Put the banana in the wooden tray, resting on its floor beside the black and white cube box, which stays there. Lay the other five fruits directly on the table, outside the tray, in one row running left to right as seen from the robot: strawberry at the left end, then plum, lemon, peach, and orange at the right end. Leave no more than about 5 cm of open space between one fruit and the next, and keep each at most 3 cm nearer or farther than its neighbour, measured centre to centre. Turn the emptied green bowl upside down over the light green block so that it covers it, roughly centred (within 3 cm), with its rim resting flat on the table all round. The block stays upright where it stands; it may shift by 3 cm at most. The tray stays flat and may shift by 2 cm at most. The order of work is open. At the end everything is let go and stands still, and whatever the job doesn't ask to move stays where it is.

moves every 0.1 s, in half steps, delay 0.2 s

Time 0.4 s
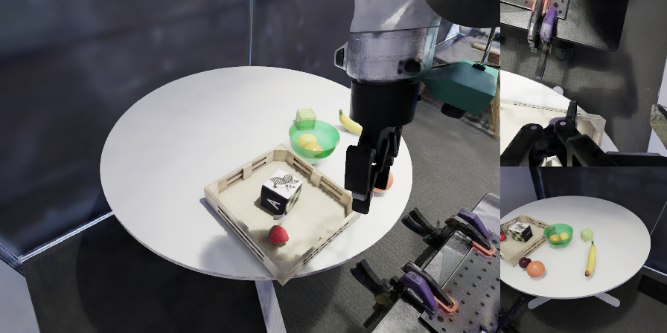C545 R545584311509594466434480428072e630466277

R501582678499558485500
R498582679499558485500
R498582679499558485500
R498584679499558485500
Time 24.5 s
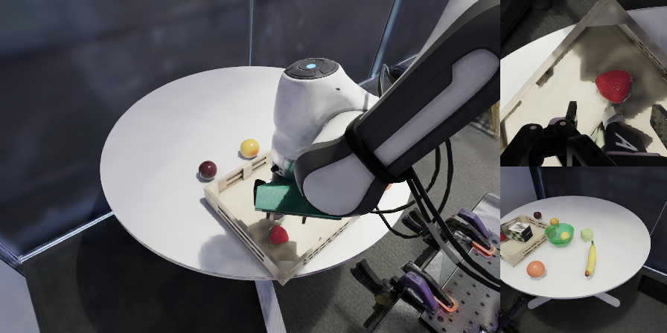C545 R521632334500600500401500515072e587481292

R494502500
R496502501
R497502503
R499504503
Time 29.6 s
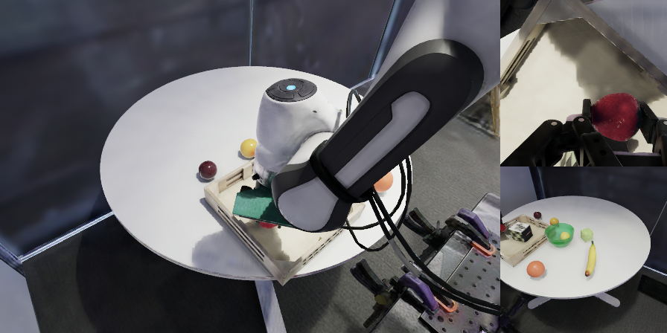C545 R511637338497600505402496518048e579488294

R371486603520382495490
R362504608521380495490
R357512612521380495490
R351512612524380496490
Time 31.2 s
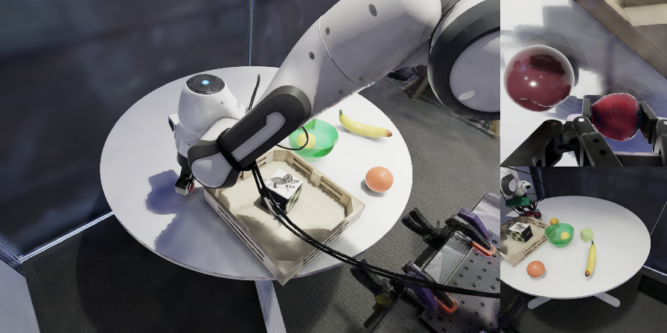C545 R459651374476596511476506403048e564529321

R492498507505490496514
R494498506505490496508
R496498506505492496500
R499500503502494495500
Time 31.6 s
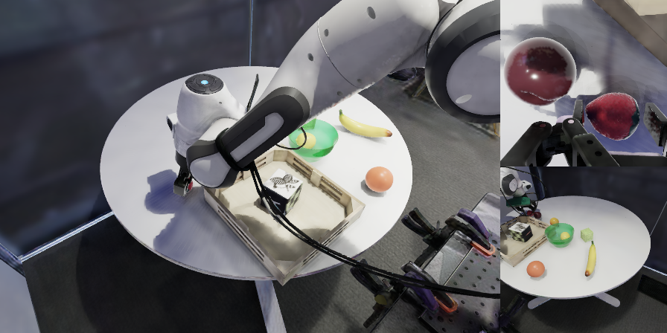C545 R458651374475596512478507403062e564531321

hold
hold
hold
hold
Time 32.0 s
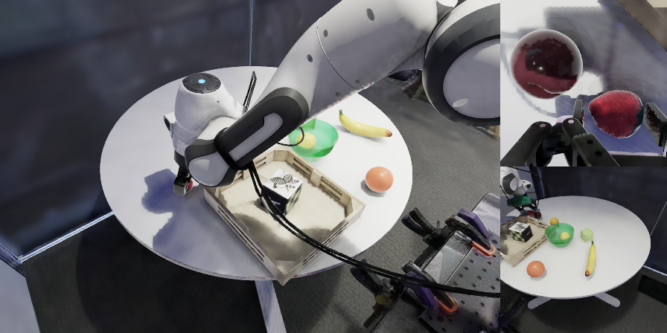C545 R457651375476596512481508402062e564531321

hold
hold
hold
hold
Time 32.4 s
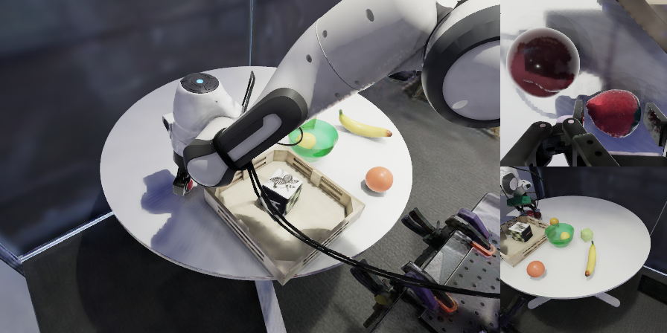C545 R457651374476596512482508402062e564531321

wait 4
R507472495
R514446493
R540398492
R569360490499504498500
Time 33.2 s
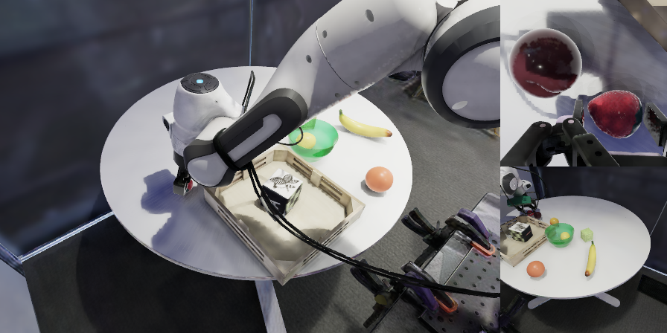C545 R457650375476596513482509402062e565529321

R615354502496506495500
R655364513493508492500
R688406529490510491500
R704442536488510489500
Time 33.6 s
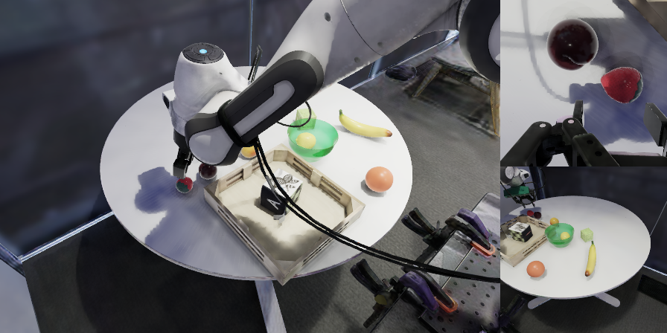C545 R461634378476596515480510403062e569518320

R706472537487510492500
R697486536487510492500
R687488538487510494500
R678486536488510496500
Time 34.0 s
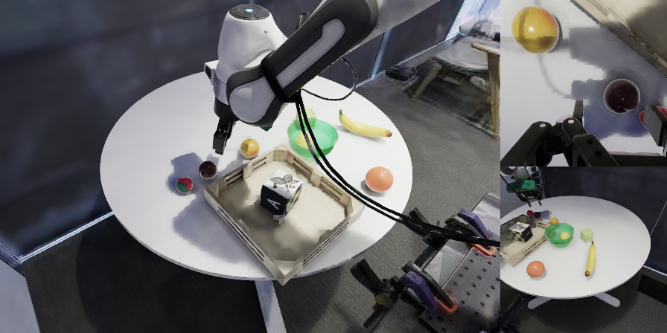C545 R488626390483598514474509404062e580502323

R673484538489508498500
R671482539489508498500
R670482542490508497500
R667482540490510497500
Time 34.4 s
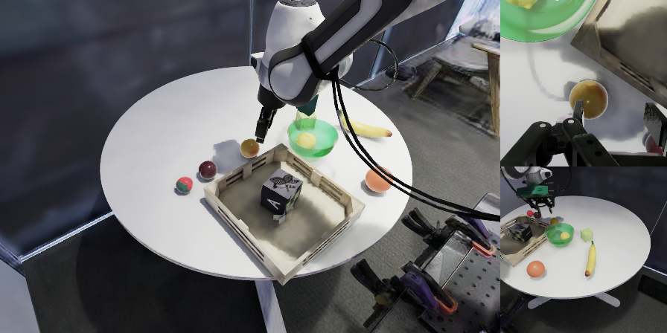C545 R515627402488599511468506405062e591496327

R665482541490510497500
R664482544490510495500
R663482546490510495500
R662484549490510497500
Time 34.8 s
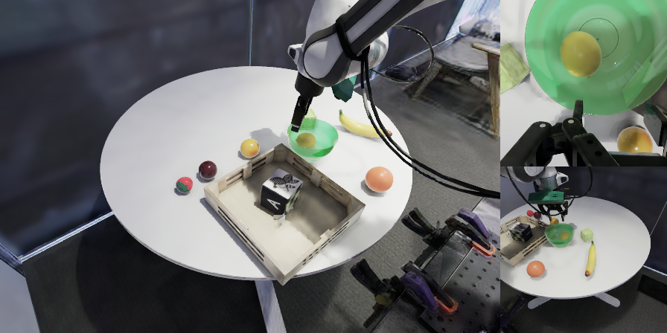C545 R540627413492599508463504407062e600493331

R659486552490510497500
R655490555490510497500
R648498558493508498500
R638506561493508498500
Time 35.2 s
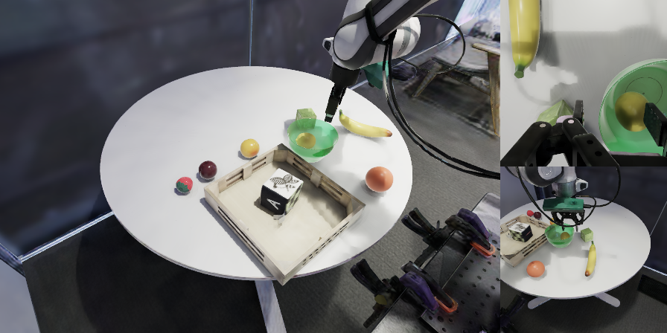C545 R567626424498600504457503410062e608492334

R617522556494506500500
R597536553494506502500
R565540539495504504500
R540538530495502504500
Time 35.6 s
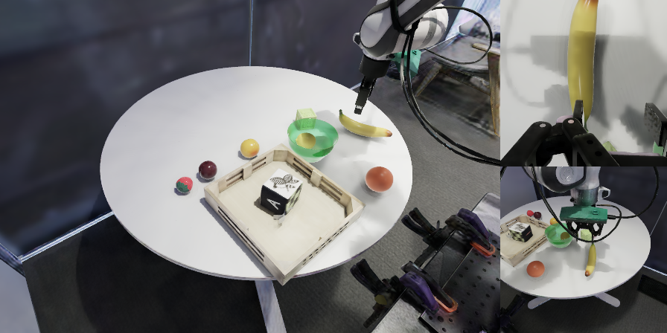C545 R592627434502600502452502412062e615494338

R515526518
R500514511
R491504505498500507500
R490500501500500506500
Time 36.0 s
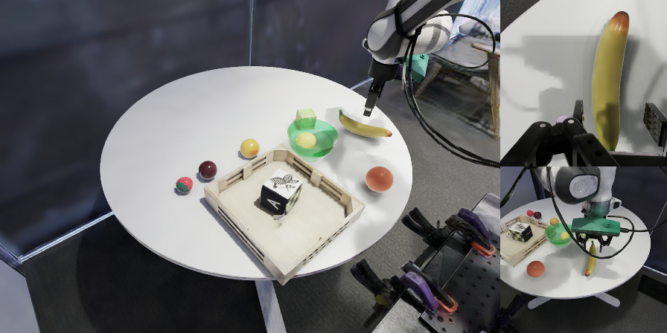C545 R599632437503600500451501413062e617498342

R494498500
R495500498
hold
hold
